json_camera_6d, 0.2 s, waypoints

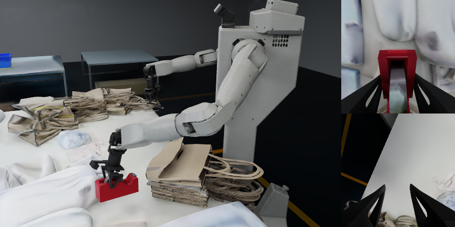R -122 -91 2311, 12 96 23, -67 25 -70, 56. L -275 314 1489, -23 96 18, -51 -28 81, 61. Base. Head 0 52. Camera 960, 0 -94 -34
{"right": {"position": [-0.122, -0.091, 2.311], "rotation": [0.735, 0.069, -0.675, -0.667, 0.254, -0.700], "gripper": 0.056}, "left": {"position": [-0.275, 0.314, 1.489], "rotation": [-0.828, -0.095, -0.552, -0.511, -0.277, 0.814], "gripper": 0.061}, "base": [0.000, 0.000, 0.000], "head": [0.001, 0.908]}

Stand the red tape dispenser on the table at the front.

{"right": {"position": [-0.122, -0.091, 2.311], "rotation": [0.735, 0.069, -0.675, -0.667, 0.254, -0.700], "gripper": 0.056}, "left": {"position": [-0.287, 0.285, 1.536], "rotation": [-0.890, -0.144, -0.432, -0.373, -0.314, 0.873], "gripper": 0.020}, "base": [0.000, 0.000, 0.000], "head": [0.000, 0.908]}
